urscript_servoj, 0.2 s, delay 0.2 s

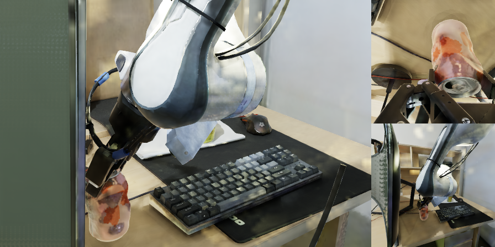R joints 48 18 1 -139 32 187 -27, 438 407 127, 36 31 -88, -66 75 0, 65. Camera -197 609 484, 81 -45 -37, -48 -87 0
servoj([0.8372, 0.3110, 0.0195, -2.4270, 0.5609, 3.2695, -0.4682])
rq_move(68)

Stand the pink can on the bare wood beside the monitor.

servoj([0.8220, 0.3915, 0.0632, -2.3730, 0.5591, 3.3270, -0.4565])
